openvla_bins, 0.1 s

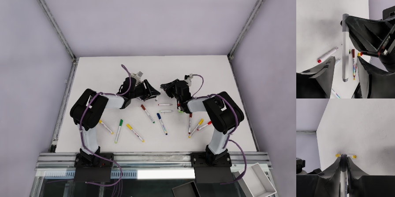R 95 -76 1045, -34 -55 76, 49 59 64, 11. L 46 -28 1014, 81 -22 54, 47 -31 -83, 41. Camera 960, -2 -50 -87

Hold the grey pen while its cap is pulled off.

128 128 128 128 128 129 0 128 128 128 128 128 128 121
